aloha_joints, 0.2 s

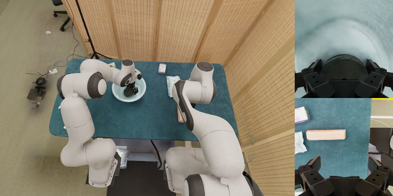R joints -1 -39 0 -153 -1 112 44, 326 -255 304, -4 -2 -100, -100 -2 4, 85. L joints 14 34 -25 -120 23 147 -32, 549 125 16, -5 -2 -100, -65 -76 5, 79. Camera -129 -24 1196, 46 1 -89, 6 -100 2
[0.236, 0.596, -0.434, -2.099, 0.401, 2.564, -0.561, 0.93, -0.009, -0.688, 0.007, -2.675, -0.015, 1.949, 0.767, 1.00]

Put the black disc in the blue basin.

[0.199, 0.597, -0.401, -2.087, 0.443, 2.597, -0.603, 1.00, -0.009, -0.688, 0.007, -2.675, -0.015, 1.949, 0.767, 1.00]
